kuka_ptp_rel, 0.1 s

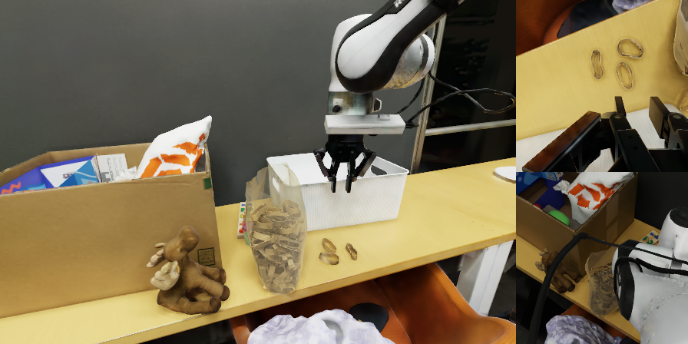R joints -1 35 -1 -94 0 131 41, 690 -13 186, 1 2 -100, 68 74 2, 30. Camera 368 470 427, 75 -56 -34, -61 -79 -4

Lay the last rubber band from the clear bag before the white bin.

PTP_REL {A1 1.19, A2 -0.32, A3 -0.30, A4 2.43, A5 0.22, A6 -2.61, A7 4.15}
GRIP(29.0)
